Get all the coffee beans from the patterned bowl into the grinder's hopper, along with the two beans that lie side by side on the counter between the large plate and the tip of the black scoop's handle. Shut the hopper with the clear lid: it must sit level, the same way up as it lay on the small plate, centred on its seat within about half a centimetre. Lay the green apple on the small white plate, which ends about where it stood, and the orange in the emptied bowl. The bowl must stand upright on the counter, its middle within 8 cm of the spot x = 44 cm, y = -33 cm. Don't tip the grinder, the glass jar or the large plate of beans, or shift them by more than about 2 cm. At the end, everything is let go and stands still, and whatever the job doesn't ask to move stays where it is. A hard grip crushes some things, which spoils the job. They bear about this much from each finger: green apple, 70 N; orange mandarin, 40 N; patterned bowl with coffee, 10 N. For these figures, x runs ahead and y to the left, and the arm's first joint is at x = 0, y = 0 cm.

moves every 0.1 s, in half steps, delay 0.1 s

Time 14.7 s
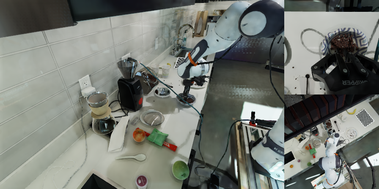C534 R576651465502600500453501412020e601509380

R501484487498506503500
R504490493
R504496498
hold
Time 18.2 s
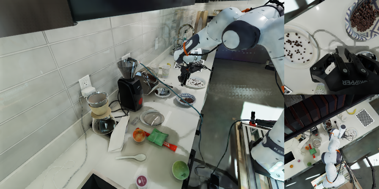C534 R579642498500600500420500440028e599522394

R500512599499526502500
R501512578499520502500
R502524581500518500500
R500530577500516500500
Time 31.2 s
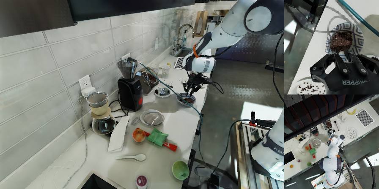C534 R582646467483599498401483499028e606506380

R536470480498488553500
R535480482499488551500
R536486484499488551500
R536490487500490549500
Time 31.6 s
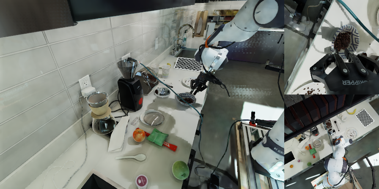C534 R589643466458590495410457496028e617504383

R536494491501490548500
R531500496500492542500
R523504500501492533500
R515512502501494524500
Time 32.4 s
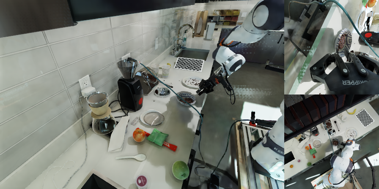C534 R597642465430571491430429493028e626507392

R509518501502496513500
R506512501501498510500
R502508501
R498504499
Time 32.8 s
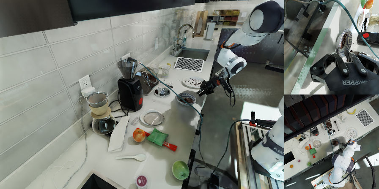C534 R599644466426566490434425492028e627510396

R497502498
R496502495
R498502496
hold
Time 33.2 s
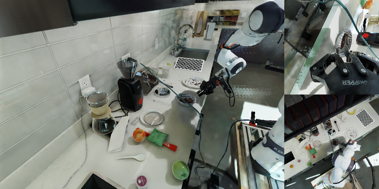C534 R598644466425565489435424491028e628511397

hold
hold
hold
hold
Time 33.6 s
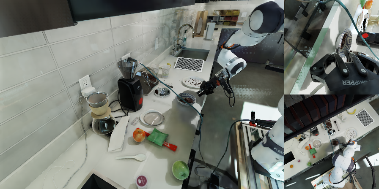C534 R598645466425565489436424491028e628511397

hold
R486514496
R473526495
R475526494
R474532496
R479532499
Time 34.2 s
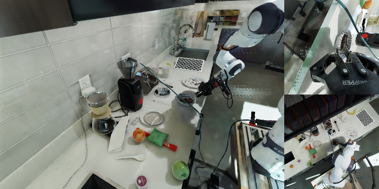C534 R595647465423563489437423492028e627512398

R485526502501500494500
R486524503501500494500
R485522505501500494500
R484522507502500492500
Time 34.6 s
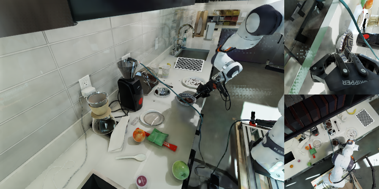C534 R592649463423563488437422492028e626514399

R486522508502500492500
R486522508504500493500
R486522508503500495500
R489520507503500495500
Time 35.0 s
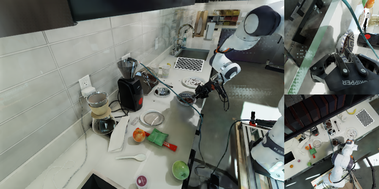C534 R590651463424563489437423492028e625514399

R493516507501500494500
R498514508501500494500
R501510510501500494491
R501508510501500494491
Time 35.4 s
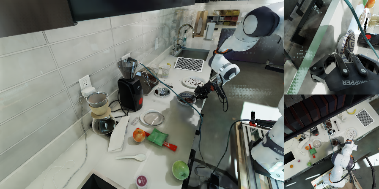C534 R588653463423563489437422492027e625515400

R501508510501500494493
R501508510501500494500
R500508507501500494500
R500506504
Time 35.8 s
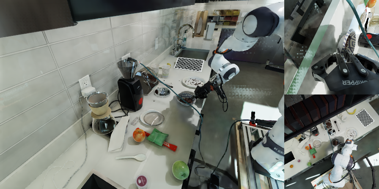C534 R588653464424564489436423491018e624515400

R501504503
hold
R504500500
R504498500
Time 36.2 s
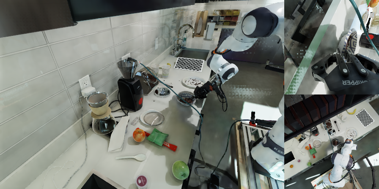C534 R588654464425565489435424490018e623515400

hold
hold
R497498498
R497498498
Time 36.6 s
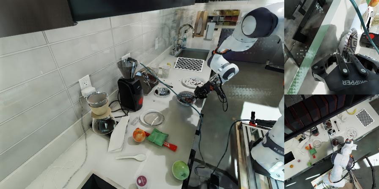C534 R589654464425566489435425491018e623516400

hold
hold
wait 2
R500498500500500500492
R500498500500500500492
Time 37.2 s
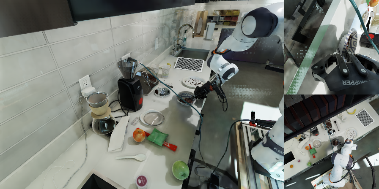C534 R588654464425566489435425491018e623516400

R500498500500500500494
hold
hold
hold
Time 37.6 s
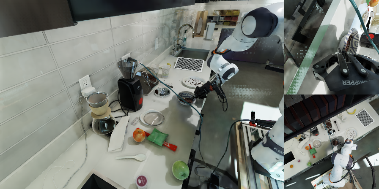C534 R588654464425566489435425491011e623516400

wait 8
R518482516499500506500
R534466533498500511500
R538428533498502515500
R537402523497504517500
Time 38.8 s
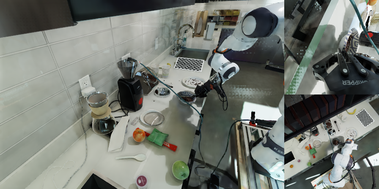C534 R590651467424564490436423492011e624515400

R523380505498506515500
R507366488498508515500
R482364465498508515500
R464368445496510514500
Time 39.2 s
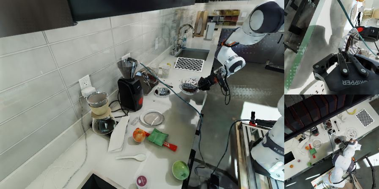C534 R593636472419558495442419495011e629510395

R442386427497510517500
R423400415497510517500
R415420417499512516500
R418436424499512513500
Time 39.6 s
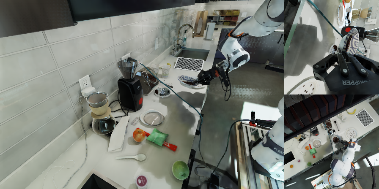C534 R585619465414551498449414499011e631501383

R433450438501512510500
R442456446502512508500
R449458452502512508500
R455462458500512507500
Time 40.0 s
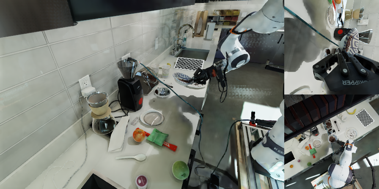C534 R574612457411546502454411501011e632495373

R462468463501510506500
R475478473501508503500
R480482476502506501500
R484484481502506501500
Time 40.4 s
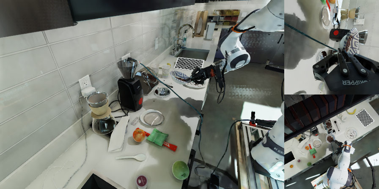C534 R568607453410542505458409503011e633493367

R483486482502506501500
R482486484
R483488485502506501500
R483488485
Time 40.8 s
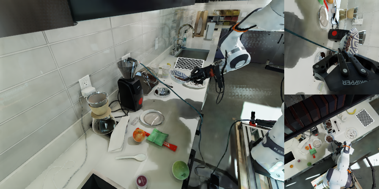C534 R566605451409541506459409503011e633492364

R486488484
R490490487
R492494490
R495496492
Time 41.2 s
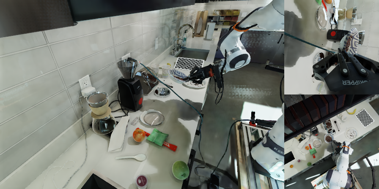C534 R564604450409540507460409503011e634492363

R499498494
R499500494
R498500496
R498498496
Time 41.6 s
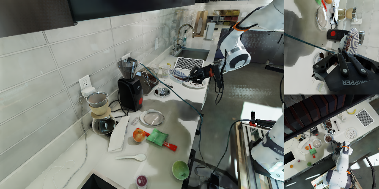C534 R564604449409541507459409504011e634491362

hold
hold
hold
hold
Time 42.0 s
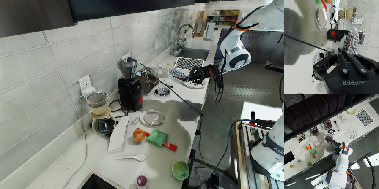C534 R563603449409541508459409503011e634491361

hold
hold
R480480495496502502500
R458458488492504505500
R431430479487504506500
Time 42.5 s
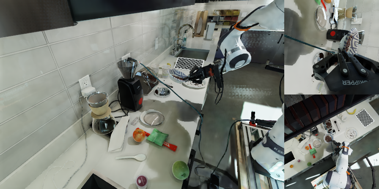C534 R562602449409541508460409505011e634491359

R412410472485506505500
R402400465485506505500
R398398463484506507500
R407414464484506507500
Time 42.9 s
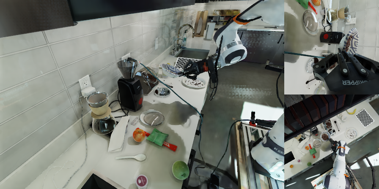C534 R549590445408538508463408513011e636490352

R415432466485506505500
R427450474486506503500
R426462476486504503500
R420468474485504505500
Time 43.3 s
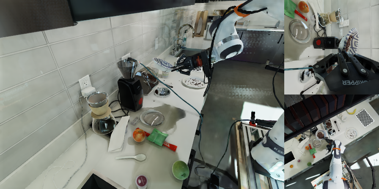C534 R536580438407536508466408520011e637489345

R425474477487504506500
R420476474487504506500
R416476472487504506500
R420478477488504504500
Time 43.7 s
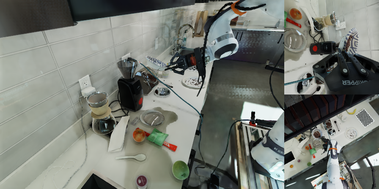C534 R527576434406534508469409527011e637489344

R416478476486502503500
R411478476486504503500
R415480481486504503500
R409484479486504503500
